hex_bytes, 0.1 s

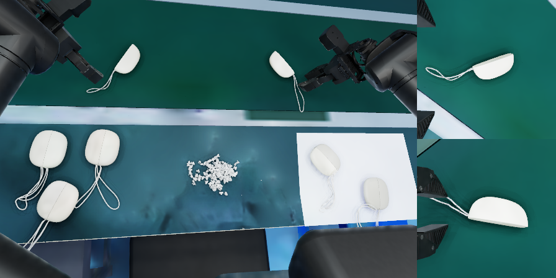R 488 806 456, -21 97 16, 61 0 79, 40. L -185 715 396, 21 96 19, 68 -1 -73, 108. Camera 844, 18 94 28, 98 -19 0

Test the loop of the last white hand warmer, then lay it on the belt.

7FC7EB73E8008008007E6800800800800800800001
